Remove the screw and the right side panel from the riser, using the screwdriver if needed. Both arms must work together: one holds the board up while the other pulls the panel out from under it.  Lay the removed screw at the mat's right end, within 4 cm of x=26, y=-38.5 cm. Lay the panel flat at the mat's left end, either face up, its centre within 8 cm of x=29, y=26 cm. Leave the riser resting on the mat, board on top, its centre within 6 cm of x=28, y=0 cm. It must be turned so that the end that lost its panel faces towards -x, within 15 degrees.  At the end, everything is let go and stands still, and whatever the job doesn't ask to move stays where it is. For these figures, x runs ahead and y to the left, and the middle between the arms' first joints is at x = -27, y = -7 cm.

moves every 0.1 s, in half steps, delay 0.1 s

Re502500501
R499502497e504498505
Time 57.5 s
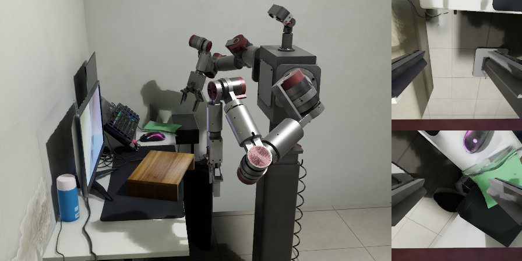C520 R489676815470595496432482571082e522633865 L515676581501600501488499599083e545630546

R501504496497498501500e510498510
R502504494496496499500e517500514
R503508495496496499500e520498516
R503510495494496498500e525496520
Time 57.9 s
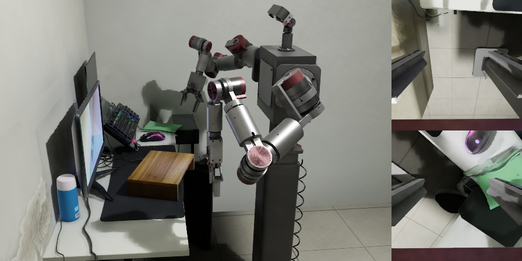C520 R489678813471595493431484571082e525633867 L515676581501600501488499599083e545630546

R504512493494498498500e530494523
R504512493494498498500e531490526
R502512494493496500500e536486529
R502512494493496500500e542484531
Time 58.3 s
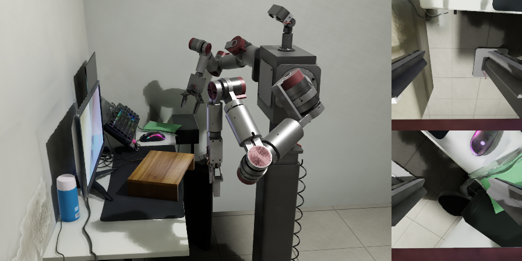C520 R489680812471595487430488571082e531631872 L515676581501600501488499599083e545630546

R501512496493496500500e542478531
R498508496492494502500e545472533
R498508496493494503500e545468533
R497508498493496503500e544462532
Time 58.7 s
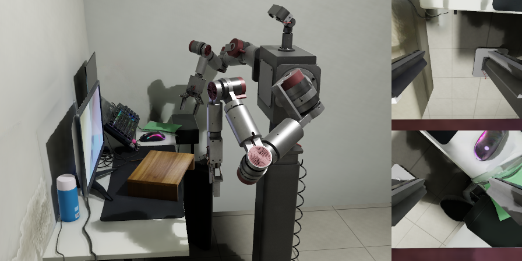C520 R488682810470593480428492569082e541625879 L515676581501600501488499599083e545630546

R492504497494494505500e542454531
R491502499494494505500e541448528
R488500497496492507500e534442525
R486500495496490507500e529438522
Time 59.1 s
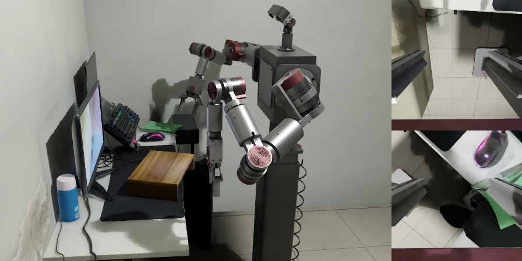C520 R485682809467590473425492566082e547615884 L515676581501600501488499599083e545630546

R481496492496490509500e524434519
R482496488496490509500e515430513
R480494484495486511500e509426508
R479492478495484511500e501426503
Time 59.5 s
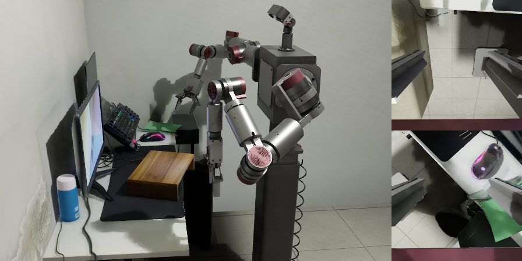C520 R480680805462586467421488559082e549601886 L515676581501600501488499599083e545630546

R480494472495484511500e492428497
R479494464495482511500e482430490
R483500457495480511500e470442484
R495512451494482508500e462448481
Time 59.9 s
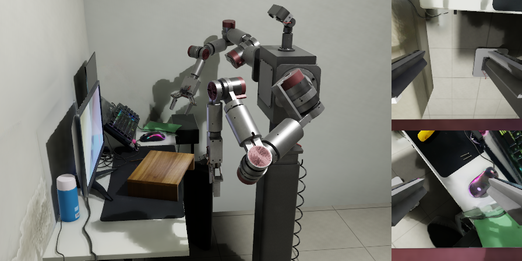C520 R474678797459581458415483550082e545588884 L515676581501600501488499599083e545630546

R493506439492480509500e451452476
R498508431489478509500e444460472
R503510425487480508500e439470468
R507510418486480507500e434482465
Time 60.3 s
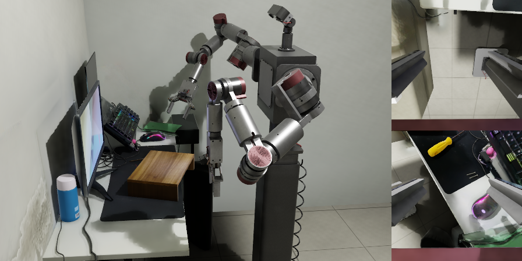C520 R472679784459574447411480540082e536582880 L515676581501600501488499599083e545630546

R514512415483482508500e433494464
R520514414479484505500e432504461
R525514413479484505500e432518461
R527512417477490501500e437530462
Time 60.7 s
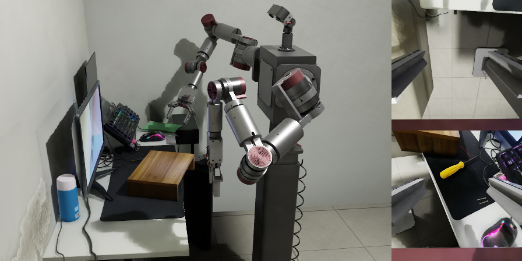C520 R474680767461563432408479533082e523582873 L515676581501600501488499599083e545630546

R531510419476490503500e441540462
R532510425474494502500e445550463
R532510432474498502500e453560466
R530508441474504502500e462568467
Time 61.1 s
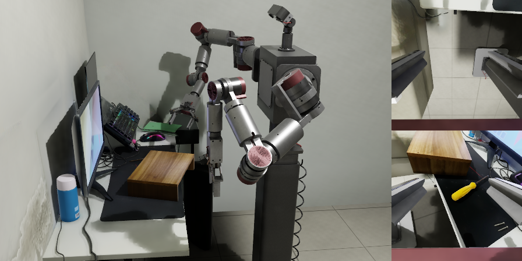C520 R479681752462548421407481533082e513591866 L515676581501600501488499599083e545630546

R528506451474508499500e470574470
R526508462475510498500e479576474
R522508471478512500500e490578476
R520508482479516498500e497578479
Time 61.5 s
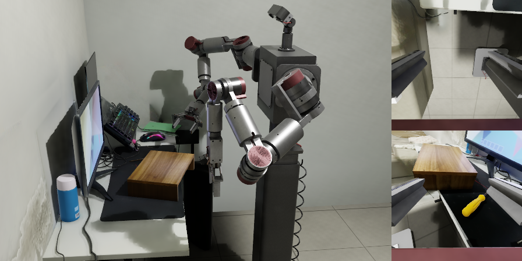C520 R483681743454531417411487544082e509608860 L515676581501600501488499599083e545630546

R516510494481520497500e503578481
R512512503482520498500e511576483
R511514512485522497500e519574486
R510516521488524497500e524570490
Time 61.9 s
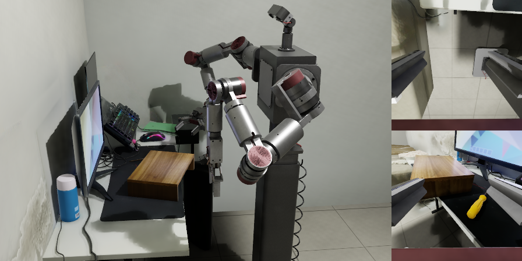C520 R484683745442522422419494558082e511623858 L515676581501600501488499599083e545630546

R511518527491524496500e528566490
R510520531492524497500e530560491
R510520536495524497500e532554493
R510520536497522498500e532548495
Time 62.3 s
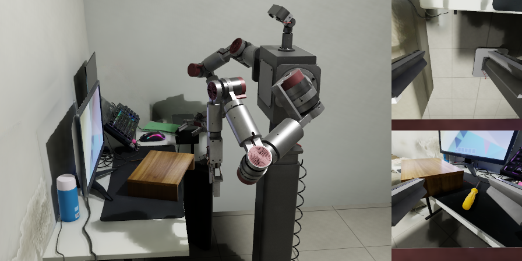C520 R485686751431519431429497570082e516633856 L515676581501600501488499599083e545630546

R509518537498520496500e531542497
R510518536498520496500e530536499
R509516533499518497500e528532497
R510514528499514497500e524524497
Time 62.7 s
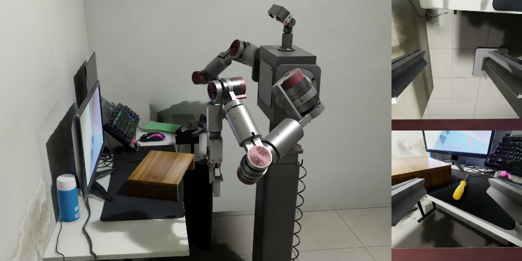C520 R487690760421520441440500580082e522641856 L515676581501600501488499599083e545630546

R508510524501510498500e517518500
R506506516501508498500e513512499
R503504509e507510497
Re502504497
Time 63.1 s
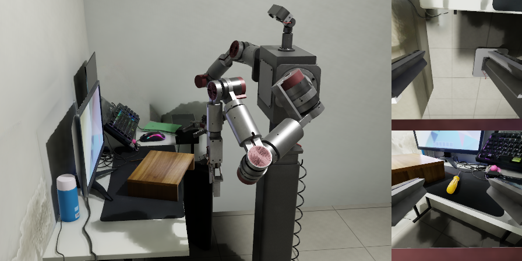C520 R488691763419521445444500583082e525643856 L515676581501600501488499599083e545630546

hold
hold
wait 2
R495504494499502502460 L497502512499504502460
R492508487498504503460 L494504523497508505460
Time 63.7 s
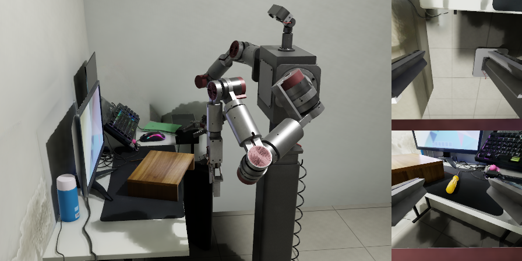C520 R487692762418520446445500583063e526645855 L515677582501600500490500599063e544629546

R491510484498504503470 L491504528497510508461e493480496
R490510486499504502489 L491504528498510506481e495472489
R490510486499504502500 L491504523496510507495
R490510486498504503500 L492504526496510507500
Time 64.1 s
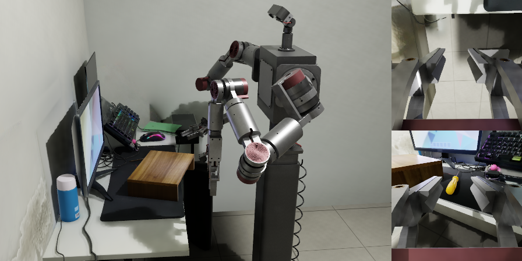C520 R485693760417518448447500585042e526648852 L513677587497600498496502600034e543627547

R493508488 L493504522498508503500e491482499
R493508488499504502500 L493504522498508503500e493476496
R492510487498504503500 L493502522497508508500
R492510487498504503500 L492504526497510508500
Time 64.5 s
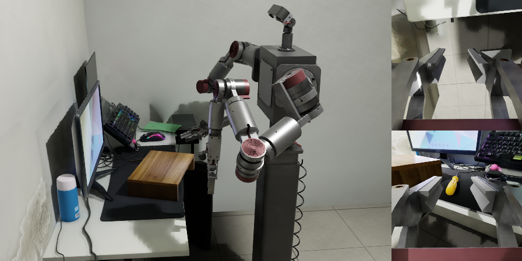C520 R483696758415516450449499586042e528651848 L512678592493600496502504600034e540625548

R492510487498504503500 L491504528497510505500
R490510486498504503500 L491504530497510505500
R491510484499504502500 L491504530497510508500e483490515
R493508488499504502500 L493504522498508506500e488488507
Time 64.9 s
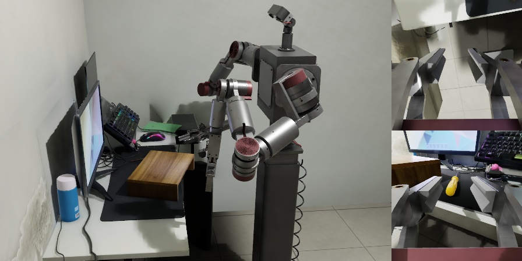C520 R481698755413513453452499588042e530655844 L510680599488599495509506599034e536625552

R493508488 L492502519497508505500
R492510487499504502500 L493504524497510505500
R490510486498504503500 L491504530497510505500
R493510486498504503500 L493504529498510506500
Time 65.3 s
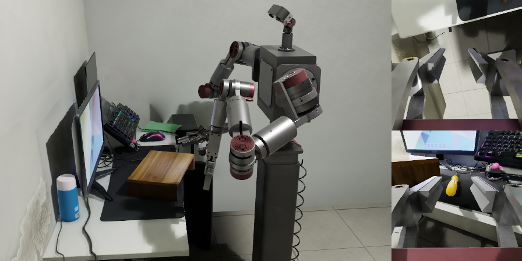C520 R479700753412512455454499589042e531657841 L509680602484599494514509599034e533624555

R492510487498504503500 L493504529497510508500
R492510487498504503500 L491506528496510507500
R493508488 L494504523498508503500
R495508489499502502500 L494502523498508503500
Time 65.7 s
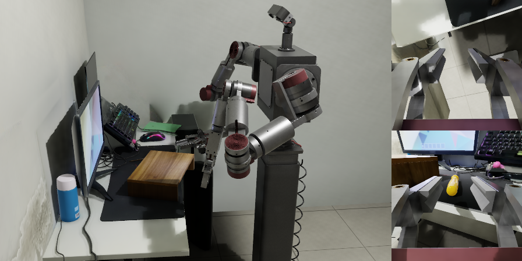C520 R478702751410509457457499590042e533660837 L507681608480598493520511597034e530625560

R492508490499504502500 L492504526497510505500
R493510488 L491504530497510508500
R493510488499504502500 L493504529497510508500
R493510488 L493504529497510505500e485496522
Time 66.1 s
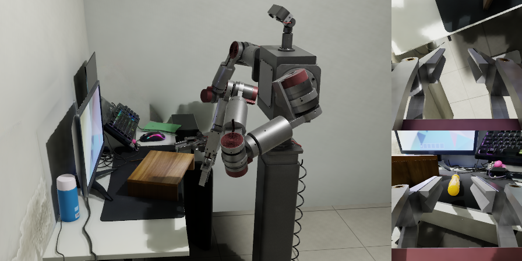C520 R476704749409508459459499591042e534662833 L506682614474596492527515595034e527626565

R493510488498504503500 L493504529497510505500e485496522
R494508491 L493502522498508506500
R498508492 L493504522498508506500
R498510496 L492506526497510505500
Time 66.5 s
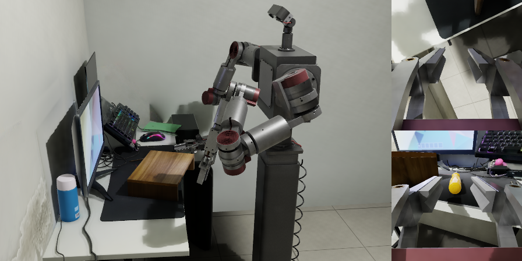C520 R475706747408506461461500592042e536664829 L504683618470595492532518593034e525626570

R499510497 L494506530497510505500
R499510497 L493504529498510506500
R498510496 L493504529497510505500
R498510496499502502500 L493504529496510507500
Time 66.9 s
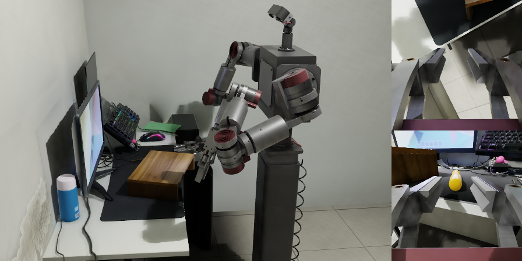C520 R475708747408506461461500592042e536664828 L503684624466594492537521590034e523627574

R499508497 L494502523498508506500
R501504498 L494504523498508506500
L492504526497510505500
L493504529497510505500
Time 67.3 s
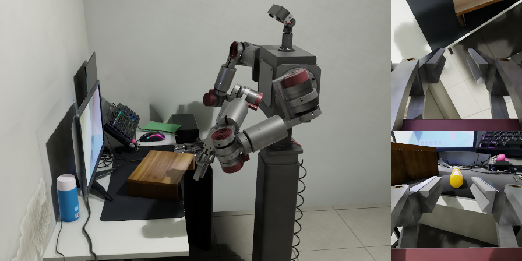C520 R475709746408506461461500592042e537665827 L501685629461592492543525587034e522627580

L493504529497510508500
L493506529496510507500
L494506530497510505500
L495502521498508503500
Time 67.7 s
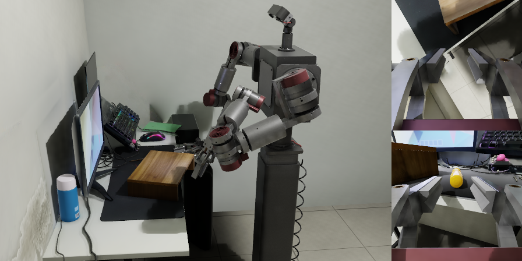C520 R475709746408506461461500592042e537665827 L500686634457590493547529584034e521628584

L495502518497508505500e503514521
L493504524496510509500e503516528
L497508529496512509500
L494506530494512508500
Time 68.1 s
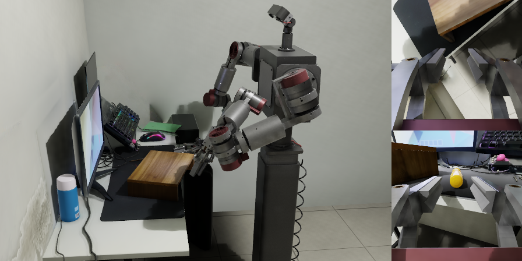C520 R475709746408506461461500592042e537665827 L498686639452587493550534580034e520629589

L494506527494510508500
L496506527492512512500
L495506528489514517500
L496506527489514517500
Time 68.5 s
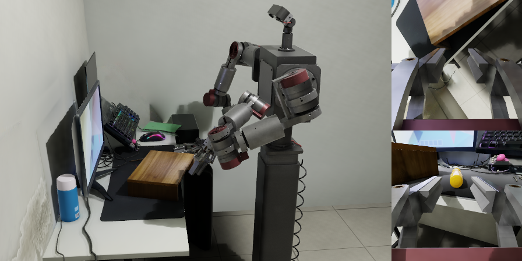C520 R475709746408506461461500592042e537665827 L497688644444583493554543572034e520631596

L499506526488516521500
L500508524485518526500e514526551
L502508526481520528500e519530554
L506510526482520526500
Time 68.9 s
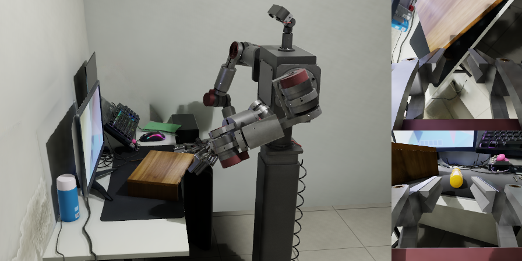C520 R475709746408506461461500592042e537665827 L497689649429570492553560560034e522634606

L506510526482520526500
L503508524481520528500
L502508526483520529500
L504508527484520528500
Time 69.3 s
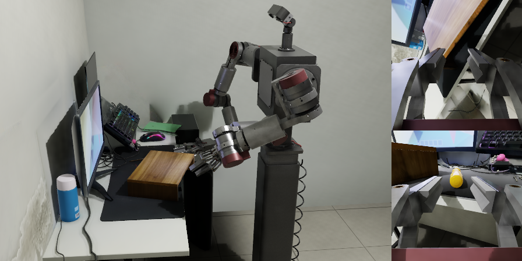C520 R475709746408506461461500592042e537665827 L497691654415553495546577544034e526638616

L504508527482518526500
L502508526482518526500
L503504517492512516500
L504504515493510514500
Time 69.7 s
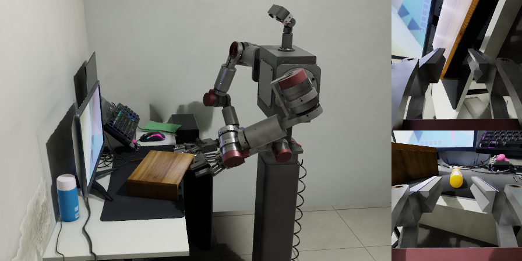C520 R475709746408506461461500592042e537665827 L497692658407538500536588530034e531642623

L502504516488512518500e524524511
L503506517488512518500e523524509
L504508515492510516500
L504506515490510515500
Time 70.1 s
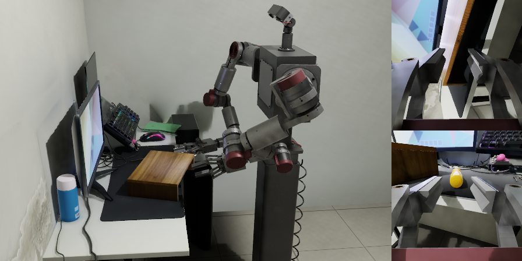C520 R475709746408506461461500592042e537665827 L498693661403525505525595520034e535645626

L503504514491510513500
L502504511492510512500
L502504511492508512500e514518493
L502504511493508510500e516520491
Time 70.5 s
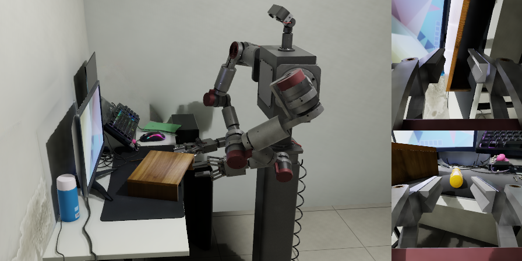C520 R475709746408506461461500592042e537665827 L498693664402517510518597513034e537647627

L503506507496506509500
L501504506494506508500
L503504507494506508500
L503502507496504507500
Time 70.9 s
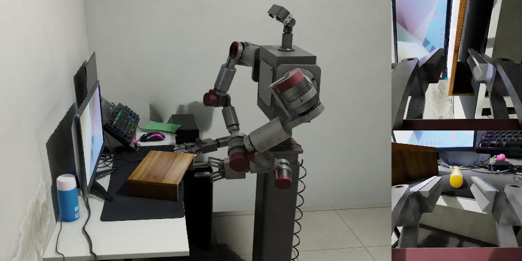C520 R475709746408506461461500592042e537665827 L498694665402511514512599508034e540650626

L503502507497504505500e510516485
L501502506497504505500e509516480
L500504500497502505500
L501504503497502505500
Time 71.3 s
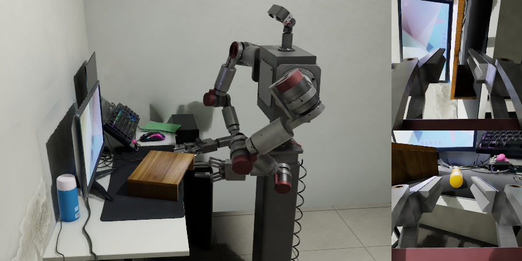C520 R475709746408506461461500592042e537665827 L498694666402507516508600505034e541652625

L502502504497504505500
L502502504497504505500
L501502506497504505500e508514484
L501502506497504505500e509516480
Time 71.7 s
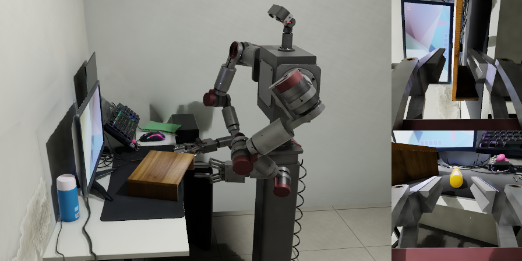C520 R475709746408506461461500592042e537665827 L499695668402504519505600503034e542653625

L502504501498502506500
L501504503497504505500
L501504506497504505500
hold
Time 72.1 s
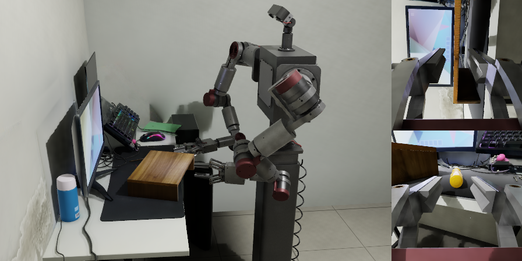C520 R475709746408506461461500592042e537665827 L498695668402501521501600501034e544655623

Le505508486
Le503506485
L501502496
hold
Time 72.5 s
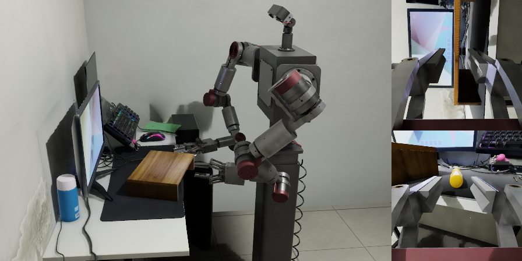C520 R475709746408506461461500592042e537665827 L499695668402500521500600501034e544656622

hold
hold
hold
hold
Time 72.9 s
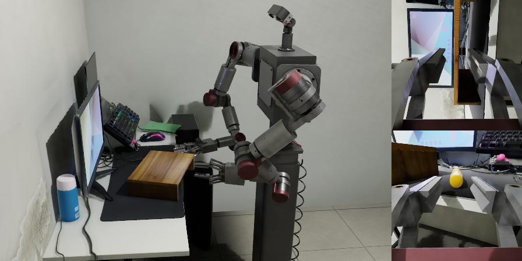C520 R475709746408506461461500592042e537665827 L499695669402500521500600501034e544656622

hold
hold
R492500494 L488500504
R482500490 L477498506
R476500489 L472498505
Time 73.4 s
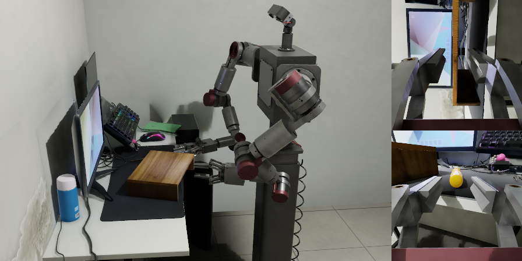C520 R473709746408506461461500592042e537665826 L497696669402501522501600501034e544656621

R476500489 L469498506
R476500489 L469498506
R486498493 L481496504e496500485
R485498494 L481498504e497502483
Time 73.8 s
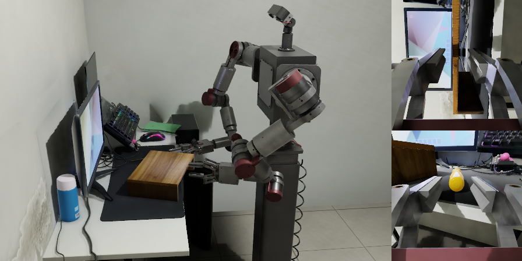C520 R469709744408506462461500592042e535664825 L491695671402500522500600500034e541654621

R480500491 L476502503
R475500490 L472500505
R476500489 L471498507
R484500492 L479498503
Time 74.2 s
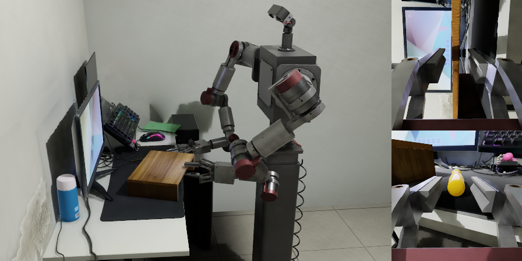C520 R464709742408506461461500592042e533664823 L486696672402501522501600500034e540653619

R486500493 L481498504
R483502493 L478498504
R481502492 L475498505
R484500492 L478498504
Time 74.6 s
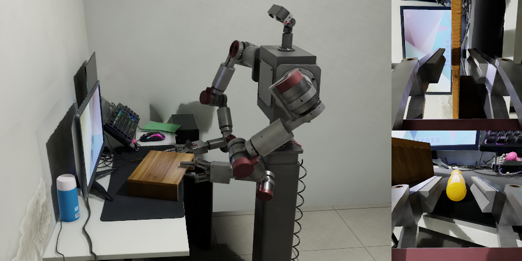C520 R461710741408506461461500592042e532663822 L482696673402501522501600500034e538652619

R486500493 L481498504
R489500495 L484498502
R489502495 L492498502
R487504494
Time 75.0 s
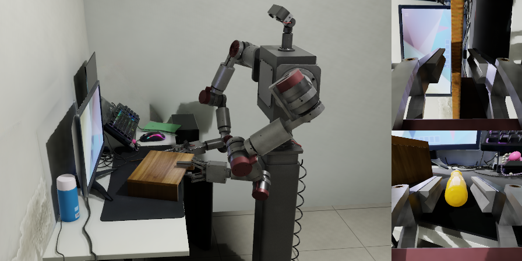C520 R459710740408506461461500592042e531663821 L480695673402501522501600500034e537651619

R489504495
R495500497500500500460 L500500500500500500465
R498500499500500500460 L500500500500500500465e503506492
R497500505501502498469 L500500500500500500478e503506492
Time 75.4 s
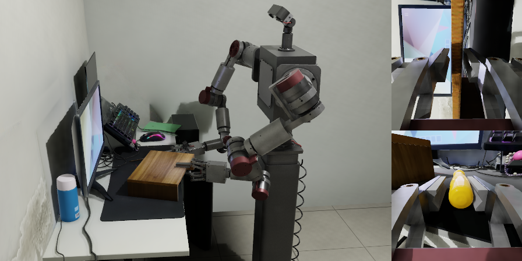C520 R458710739408506461461500592020e531663820 L479695673402501522501600500011e537651619

R501498503501502498481 L499500497500500500490
R502500501498500499482 L500500500500500500490
R500500500500500500482 L500500500500500500490
R500488500 L500492500501500503490
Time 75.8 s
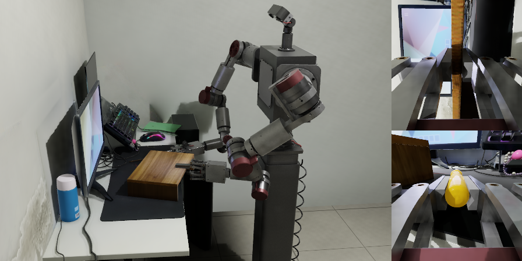C520 R458710739408506462462500592019e531663821 L479695673402501522501600500011e537651618

R500476500 L500484500
R499470502 L500480500501500503490
R499474502 L497480501502500504490
R499486502 L497488501
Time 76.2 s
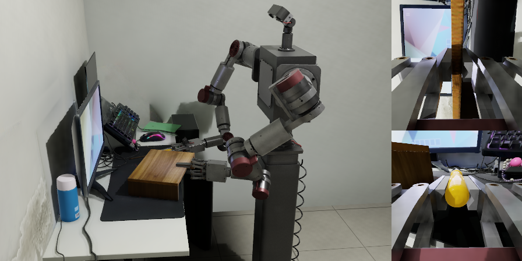C520 R458705739408507462462500592019e529662823 L480693673402499522499600501011e537651618

L499494502
hold
hold
R498490506500494500490 L496498499499506502490
R498480513501490498490 L493498500499510502490
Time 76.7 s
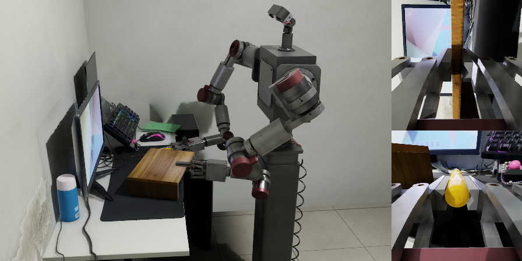C520 R458704739408507461460500592019e528660825 L480693673403499523499600501011e536650617

R497476519501488498490 L491498499499512502490
R495476518501486498490 L491496499500514500490
R495476518503486499490 L489496498500514500490
R495478518502488501490 L489496498499512502490
